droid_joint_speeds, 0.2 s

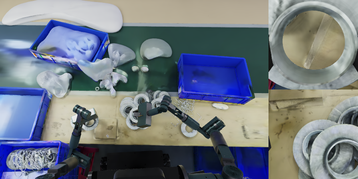R joints -46 76 41 -100 59 84 -22, 395 -3 164, 7 57 -82, 99 -13 -1, 80. L joints -105 -95 118 -120 -4 135 -51, 399 319 122, 2 0 -100, 35 -94 1, 67. Camera 77 13 1282, 43 -2 -90, -5 -100 0

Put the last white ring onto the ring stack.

[0.00, 0.00, 0.00, 0.00, 0.00, 0.00, 0.00, 0.00, -0.08, 0.02, -0.66, 0.13, 0.19, -0.02, -0.48, 0.22]
